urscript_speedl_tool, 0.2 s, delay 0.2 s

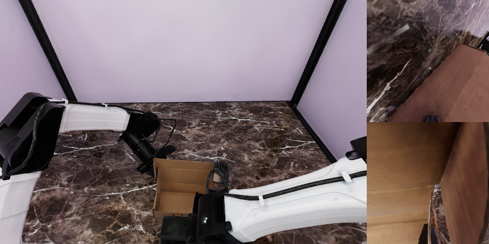R 82 484 275, 16 49 86, 98 4 -20, 1. L -57 529 341, 63 61 -48, 66 -74 -9, 0. Camera 580, -1 65 76, 100 1 0

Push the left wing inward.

speedl(in_tool([0.000, -0.001, 0.002, -0.02, 0.01, 0.00]), a=5) # right
rq_move(209) # right
speedl(in_tool([0.000, 0.000, 0.000, 0.00, 0.00, 0.00]), a=5) # left
rq_move(255) # left
